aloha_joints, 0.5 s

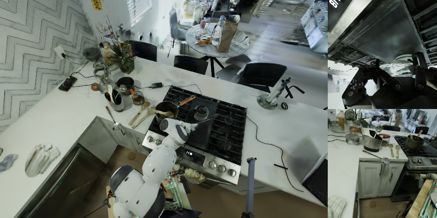R joints -21 -19 -37 -148 -78 154 88, 280 -460 121, 9 -67 -73, 99 15 -1, 69. Camera -124 -105 1097, 54 -18 -82, -31 -95 0
[-0.359, -0.340, -0.645, -2.582, -1.369, 2.685, 1.541, 0.81]

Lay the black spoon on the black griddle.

[-0.392, -0.097, -0.672, -2.525, -1.646, 2.833, 1.909, 0.33]
